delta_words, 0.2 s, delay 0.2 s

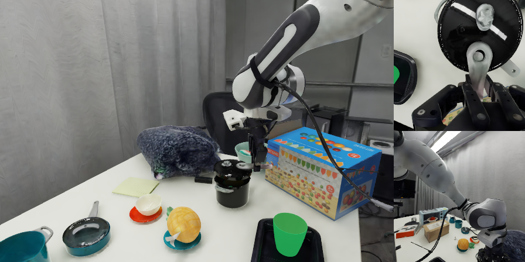R 181 357 698, 0 100 1, -2 -1 100, 27. Camera 479, -1 32 95, 100 2 0

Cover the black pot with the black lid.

R right 3 near 6 tipnear 1 ccw 1 close 27
